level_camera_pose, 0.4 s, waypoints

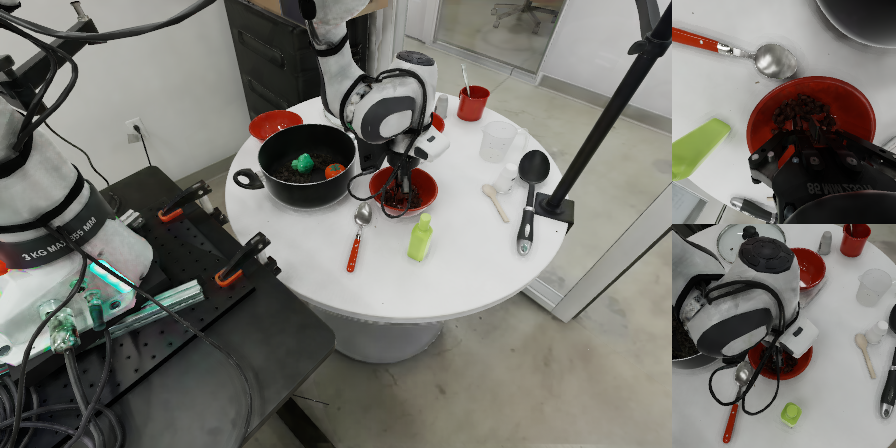R 131 596 602, 1 100 0, -2 0 100, 20. Camera 614, -3 75 66, 100 4 0
R533649401501600500498500600020

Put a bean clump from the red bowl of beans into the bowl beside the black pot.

R530649400500600500498500600000
